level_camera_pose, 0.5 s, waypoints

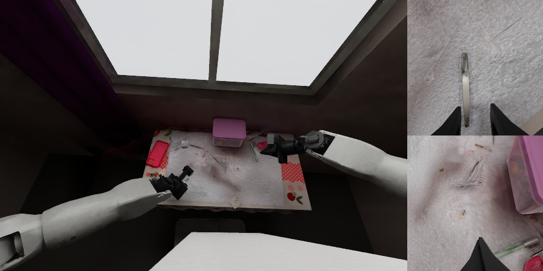R 268 680 273, -64 76 13, 18 -1 98, 0. L -101 832 158, 22 95 21, 73 -2 -68, 26. Base. Head 0 62. Camera 878, 1 88 47, 100 -1 0
R567670318436576513518499598000 L475708290522595521573498432026 B500500500 E500500

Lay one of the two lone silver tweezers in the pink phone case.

R568671318435575513519499598000 L474709292521595523574500433026
